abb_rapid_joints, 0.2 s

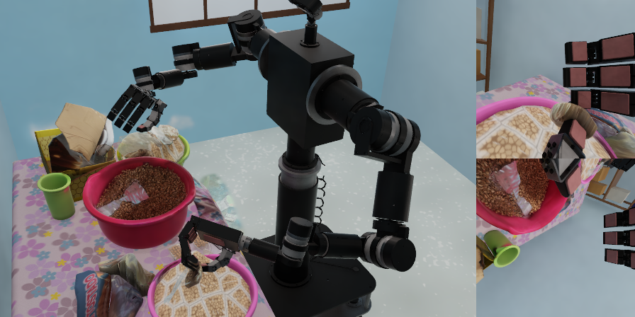R joints 162 -54 -150 -72 5 -40 41, 670 -196 396, -7 91 -42, 86 27 44, 87, tips -30 89 164, 3 181 203, 0 205 179, 1 224 149. L joints 63 61 99 87 73 38 127, 673 400 222, 40 -46 -79, -88 5 -47, 11, tips -20 -99 156, -32 -119 139, -40 -126 106, -39 -144 80. Torso joints 54. Base. Camera 1005 1442 1367, -35 -75 -56, -91 42 0
T_ROB_R: MoveAbsJ [162.2,-53.7,-149.7,-72.5,5.3,-39.7,40.8], vmax, fine, tool0;
T_ROB_R: g_MoveTo 87.1;
T_ROB_R: Set_thumb [-29.7,88.7,164.2];
T_ROB_R: Set_index [3.2,181.0,203.5];
T_ROB_R: Set_middle [-0.1,205.1,178.6];
T_ROB_R: Set_ring [1.0,224.3,149.1];
T_ROB_L: MoveAbsJ [62.8,60.6,99.1,87.1,72.5,37.9,126.6], vmax, fine, tool0;
T_ROB_L: g_MoveTo 11.3;
T_ROB_L: Set_thumb [-19.8,-99.4,156.1];
T_ROB_L: Set_index [-32.0,-119.4,139.0];
T_ROB_L: Set_middle [-40.0,-126.5,105.5];
T_ROB_L: Set_ring [-38.9,-144.2,79.8];
Set_torso [53.7];
Set_base [0.0,0.0,0.0];

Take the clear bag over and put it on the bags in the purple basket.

T_ROB_R: MoveAbsJ [165.5,-49.5,-151.2,-75.1,-9.6,-39.7,50.8], vmax, fine, tool0;
T_ROB_R: g_MoveTo 86.6;
T_ROB_R: Set_thumb [-29.8,88.6,164.2];
T_ROB_L: MoveAbsJ [63.7,61.8,98.3,83.3,69.2,39.1,133.1], vmax, fine, tool0;
T_ROB_L: g_MoveTo 10.1;
T_ROB_L: Set_thumb [-20.3,-99.3,156.0];
T_ROB_L: Set_index [-32.6,-119.3,139.0];
T_ROB_L: Set_middle [-40.0,-127.0,105.9];
T_ROB_L: Set_ring [-38.9,-144.2,79.7];
